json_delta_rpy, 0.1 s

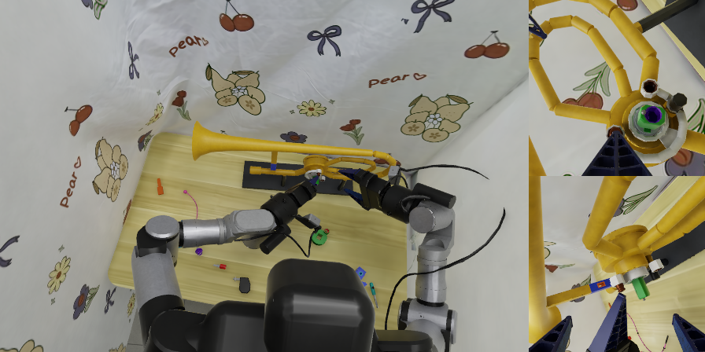R 493 -166 254, 58 63 -52, -36 -37 -86, 80. L 513 -87 209, 70 -63 -35, 2 50 -87, 0. Camera 20 56 1292, 41 2 -91, 7 -100 1

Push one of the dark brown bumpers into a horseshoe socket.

{"left": {"position": {"x": 0.8, "y": -0.2, "z": -0.1}}}
